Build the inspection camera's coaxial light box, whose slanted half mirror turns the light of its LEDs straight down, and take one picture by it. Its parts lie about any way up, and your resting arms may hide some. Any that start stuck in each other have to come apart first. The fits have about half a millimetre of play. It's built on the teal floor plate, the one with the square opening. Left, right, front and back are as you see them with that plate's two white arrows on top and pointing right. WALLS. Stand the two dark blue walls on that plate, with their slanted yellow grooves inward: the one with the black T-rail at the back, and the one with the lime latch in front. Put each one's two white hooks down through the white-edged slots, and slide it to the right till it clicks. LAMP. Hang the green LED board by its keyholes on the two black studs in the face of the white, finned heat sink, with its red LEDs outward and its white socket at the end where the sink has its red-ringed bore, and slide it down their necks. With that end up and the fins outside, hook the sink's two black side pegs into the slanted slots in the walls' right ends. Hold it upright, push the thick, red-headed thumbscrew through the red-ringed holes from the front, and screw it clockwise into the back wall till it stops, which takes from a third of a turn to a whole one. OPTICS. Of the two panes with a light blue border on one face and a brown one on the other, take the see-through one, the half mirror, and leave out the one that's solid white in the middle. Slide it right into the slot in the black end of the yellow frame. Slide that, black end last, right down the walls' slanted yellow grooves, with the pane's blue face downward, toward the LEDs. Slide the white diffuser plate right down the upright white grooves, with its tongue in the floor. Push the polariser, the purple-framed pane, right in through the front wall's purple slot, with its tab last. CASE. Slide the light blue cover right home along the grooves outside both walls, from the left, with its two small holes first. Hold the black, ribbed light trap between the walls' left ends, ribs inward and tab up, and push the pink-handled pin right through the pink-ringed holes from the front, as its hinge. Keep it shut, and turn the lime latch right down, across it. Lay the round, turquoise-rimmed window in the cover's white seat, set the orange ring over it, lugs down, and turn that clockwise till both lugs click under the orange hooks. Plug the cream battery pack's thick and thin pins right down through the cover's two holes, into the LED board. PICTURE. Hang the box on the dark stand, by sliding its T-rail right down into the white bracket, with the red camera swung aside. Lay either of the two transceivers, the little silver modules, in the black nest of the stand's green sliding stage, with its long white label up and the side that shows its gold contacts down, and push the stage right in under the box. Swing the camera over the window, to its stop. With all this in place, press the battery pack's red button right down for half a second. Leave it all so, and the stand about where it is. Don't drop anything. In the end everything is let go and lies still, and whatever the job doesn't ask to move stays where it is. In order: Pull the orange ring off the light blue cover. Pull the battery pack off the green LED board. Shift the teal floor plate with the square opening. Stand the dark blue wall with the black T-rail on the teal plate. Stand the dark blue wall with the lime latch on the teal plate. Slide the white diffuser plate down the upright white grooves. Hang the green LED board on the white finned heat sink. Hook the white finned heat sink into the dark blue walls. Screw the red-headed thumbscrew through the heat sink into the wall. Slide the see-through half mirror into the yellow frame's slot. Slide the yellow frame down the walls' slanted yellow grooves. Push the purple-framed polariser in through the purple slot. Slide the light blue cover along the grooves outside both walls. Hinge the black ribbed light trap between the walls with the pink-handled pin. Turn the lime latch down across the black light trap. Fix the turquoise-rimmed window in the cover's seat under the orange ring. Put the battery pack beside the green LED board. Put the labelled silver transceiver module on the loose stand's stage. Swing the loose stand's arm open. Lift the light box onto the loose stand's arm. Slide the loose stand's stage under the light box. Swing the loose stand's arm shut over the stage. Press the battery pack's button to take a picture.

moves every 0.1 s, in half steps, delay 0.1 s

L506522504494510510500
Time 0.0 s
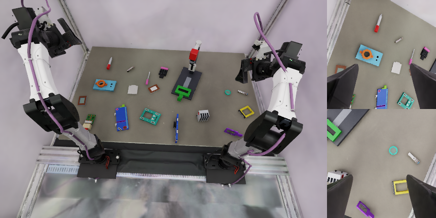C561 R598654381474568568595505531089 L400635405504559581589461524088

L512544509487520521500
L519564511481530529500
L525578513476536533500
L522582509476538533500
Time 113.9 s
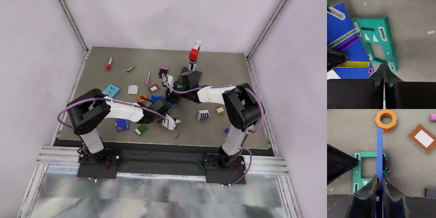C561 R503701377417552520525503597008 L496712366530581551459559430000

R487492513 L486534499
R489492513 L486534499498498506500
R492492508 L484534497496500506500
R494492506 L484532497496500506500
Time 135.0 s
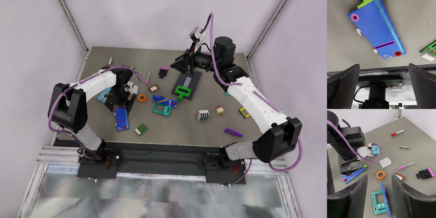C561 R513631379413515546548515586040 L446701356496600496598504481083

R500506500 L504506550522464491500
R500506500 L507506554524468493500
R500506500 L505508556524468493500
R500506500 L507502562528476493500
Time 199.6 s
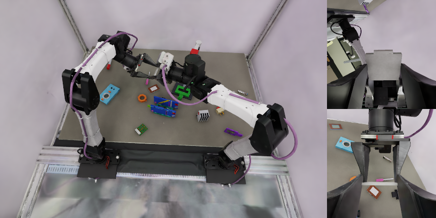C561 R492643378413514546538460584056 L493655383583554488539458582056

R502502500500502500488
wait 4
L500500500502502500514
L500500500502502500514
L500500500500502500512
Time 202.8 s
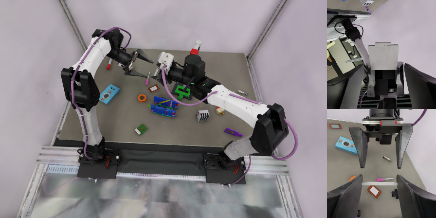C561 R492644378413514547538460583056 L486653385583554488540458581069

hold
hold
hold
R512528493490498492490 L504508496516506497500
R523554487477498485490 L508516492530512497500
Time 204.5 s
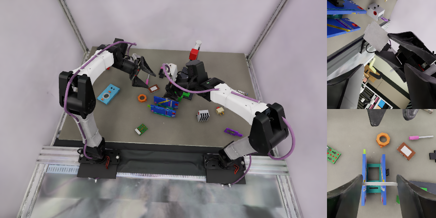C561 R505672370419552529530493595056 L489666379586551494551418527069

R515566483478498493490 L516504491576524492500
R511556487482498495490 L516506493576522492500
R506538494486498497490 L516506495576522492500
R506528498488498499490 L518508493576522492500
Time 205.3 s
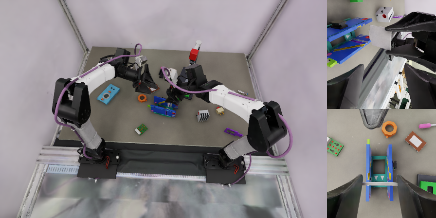C561 R507679368421555526530498595056 L492675373589546499544414474069

R504520498492498498490 L518506503580518492500
R502512496494498498490 L518506503580518490500
R502504496 L518506505580516490500
R502502496 L518506505580516490500
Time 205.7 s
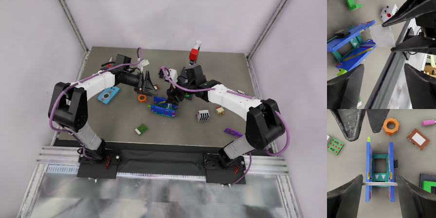C561 R507681368421556523529501596056 L493680370590543502537423448069

L518504505580514490500
L520502505582514490500
L520502505582514490500
L520502507582514488500
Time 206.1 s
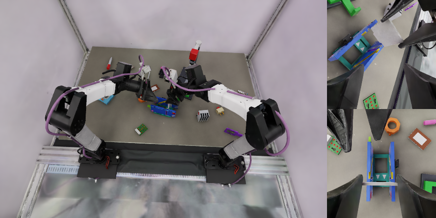C561 R507681368421557523529502596056 L494685367592539504529438427069

L520500509582512488500
L518500509579510486500
R500496502 L517488513566506489500
R498496502 L517482517564504489500
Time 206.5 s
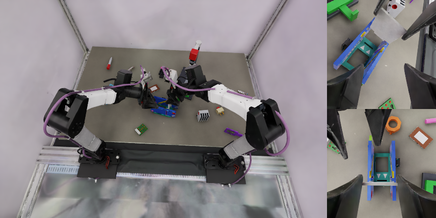C561 R508681367421557522529503596056 L495691364594535505520457412069

R498496502 L517476519562504489500
R498496504 L517482513558504489500
R498496504 L513482511548502490500
R498496504 L513480513546500490500
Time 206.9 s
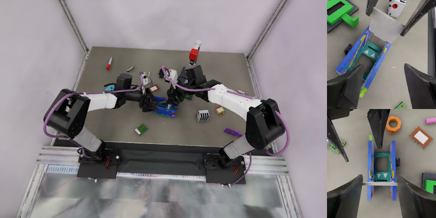C561 R508681367421557522529503596056 L496692364595531506515472405069

R498496502 L513482511544500490500
R498496502 L512488507544500492500
R498496504 L514490507542500492500
R498496504 L513486511536498492500
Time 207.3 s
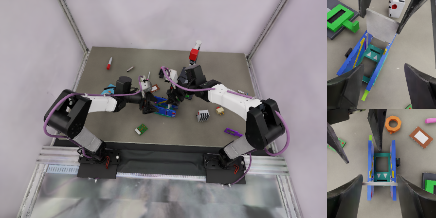C561 R508681367421557522529503596056 L497693363596528507512484402069

R498496504 L511482516528496495500
R498496502 L509482516522494495500
R500496502 L507486514516494497500
R500496502 L507488512514494497500
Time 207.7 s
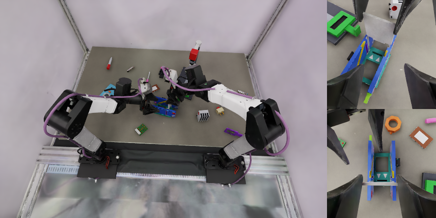C561 R508681367421557522529503596056 L497692364596526508511490401069

R500496504 L507490512514494497500
R500496502 L504490510512494497500
L502490508510496498500
L502490506506498498500
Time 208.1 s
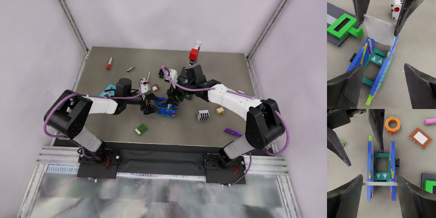C561 R507681368421557523529502596056 L498692364596525511513494401069

L500492504
L500494500
L500496498
L500496498
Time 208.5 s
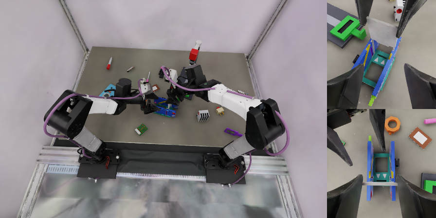C561 R508681368421557523529502596056 L498691365596524512513496401069

hold
hold
hold
hold
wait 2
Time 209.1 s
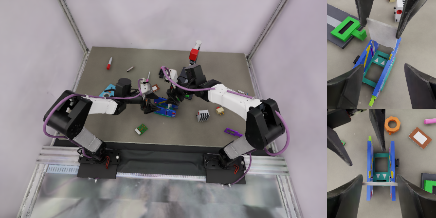C561 R508681368421557523529502596056 L498691365596524512513496401069

hold
R502506500
R504512502500498502490
R504516502
R504516502
R504518500
R502520496
R502520494494498502490
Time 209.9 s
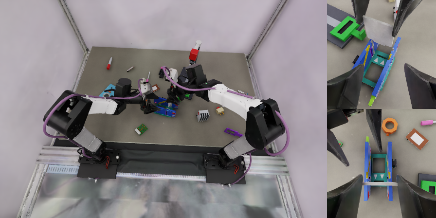C561 R508681369421556524529500596056 L498691365596524511513496401069

R502520492494498502490
R502520492494498502490
R502520490494498500490
R500514494
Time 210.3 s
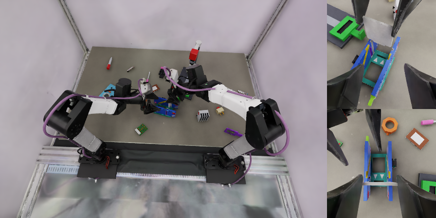C561 R508682368420556523529501596056 L498691365596524511513496401069

R498508496
hold
hold
hold
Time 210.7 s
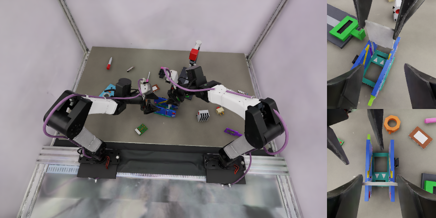C561 R508683368420556522528502596056 L498691365596524511513496401069

hold
R500506500
R502512500
R502512500
R500510500
hold
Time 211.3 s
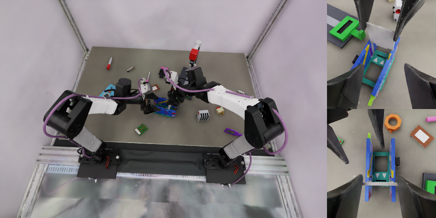C561 R508685368420556522528503596056 L498691365596524511513496401069

hold
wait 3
R502504500
R500508500
R502508500500500502490
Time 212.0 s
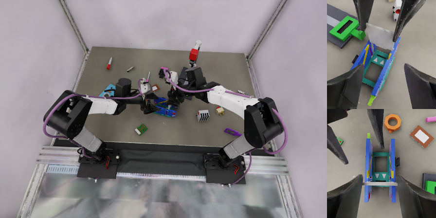C561 R508685368420556522528502596056 L498691365596524511513496401069

R504508500500500506490
R504504500502500508490
R506502500502500510490
R504496500502500508490
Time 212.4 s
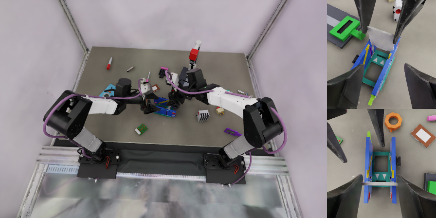C561 R509687368419554522528503596056 L498691365596524511513496401069

R502492502500500506490
R500488502
R500488500
R500488502
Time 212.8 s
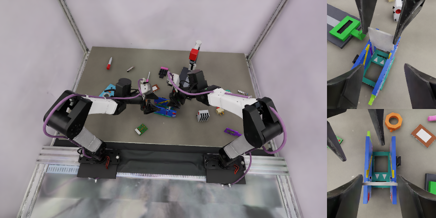C561 R509688368418553522527503596056 L498691365596524511513496401069

R500488500
R500488502
R500490502
R498490502
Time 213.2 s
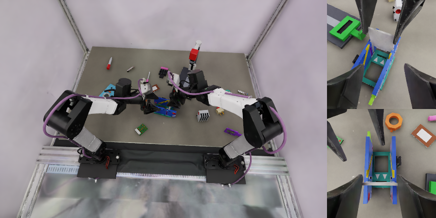C561 R509688368418553521527504596056 L498691365596524511513496401069

R498490502
R498490502
R498490502
R498490502
R498492502
R500494502
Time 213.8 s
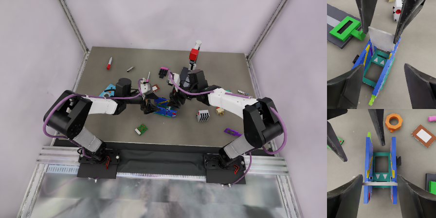C561 R509687368418552522528504596056 L498691365596524511513496401069

R500496502
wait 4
R500508502
R500518500
R500528500
R500536500
R500538500
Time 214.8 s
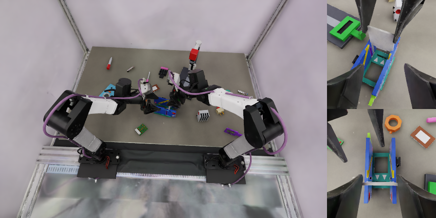C561 R509686368417551522528503596056 L498691365596524511513496401069

R502546498
R504552496
R504556494
R504560494
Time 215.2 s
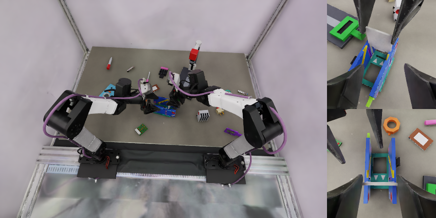C561 R508688368417550523528502596056 L498691365596524511513496401069

R506558494
R506558494
R506554494
R506548494
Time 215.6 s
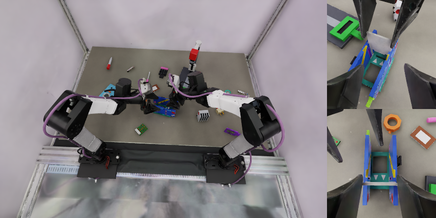C561 R508691368417550523527502596056 L498691365596524511513496401069

R506542494
R506540494
R506540494
R506536494
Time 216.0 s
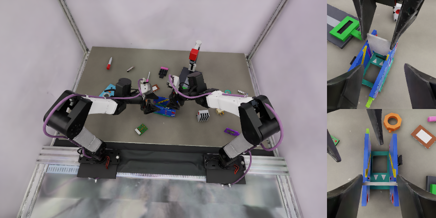C561 R508693368417550523527502596056 L498691365596524511513496401069

R506524494
R506510496
R504504498
R504504498
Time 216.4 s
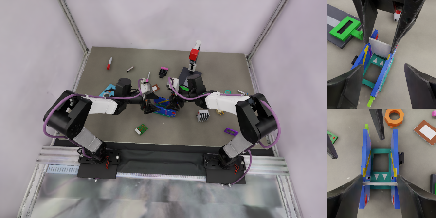C561 R509695368417551522527503596056 L498691365596524511513496401069

R504504498
R504504496
R504504496
R504504496
R502502498
R502502498
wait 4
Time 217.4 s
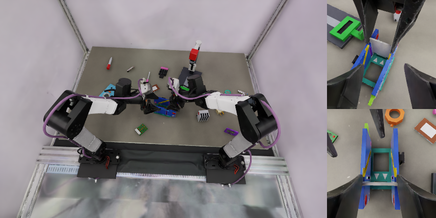C561 R509696368417552522528504596056 L498691365596524511513496401069

hold
hold
hold
R500498500502500500514
R500498500502500500512
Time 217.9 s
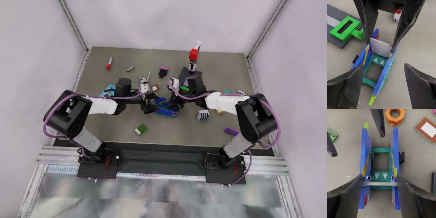C561 R509696368417552522528504596056 L498691365596524511513496401069

R500498500502500500510
hold
hold
hold
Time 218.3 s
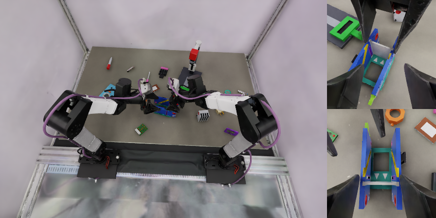C561 R509696368418552522528503596067 L498691365596524511513496401069

hold
hold
hold
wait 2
R498478500500498502505 L504476498490492508500
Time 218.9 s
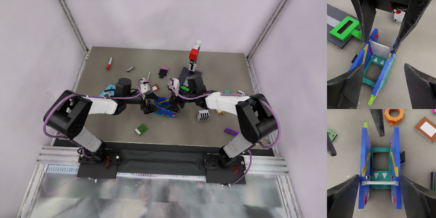C561 R510696368418552522528503596067 L498691365596524511513495401069

R498460500500498502505 L508454494481484517500
R506450500498506500500 L505442484473478525500
R512442505498512498500 L497448470467472532500
R527450511496524496500 L480500461458466540500
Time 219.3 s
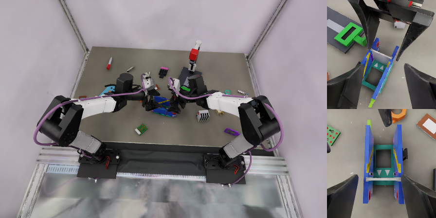C561 R511694366419554522529504596071 L501678364595528516518495402069

R539462510492534492500 L468550455450464548500
R552478508488544491500 L460578454450462552500
R562490505483552489500 L454580456457462554500
R572500499481556489500 L446564457466462552500
